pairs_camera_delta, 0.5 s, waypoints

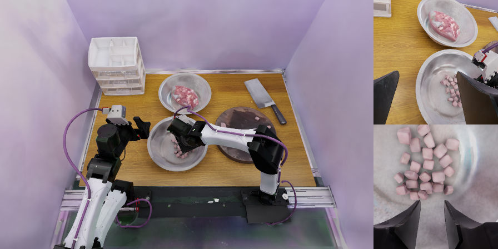R 4 106 973, -17 12 98, 89 -41 21, 34. L -196 -6 830, 24 -69 68, 94 -1 -34, 86. Camera 965, 0 -50 -87

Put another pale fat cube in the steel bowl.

R: position x=+79 y=-35 z=-52 rotation rx=+0.4 ry=+1.9 rz=+7.1 grip=-1 | L: rotation rx=+0.1 ry=+0.1 rz=+0.1
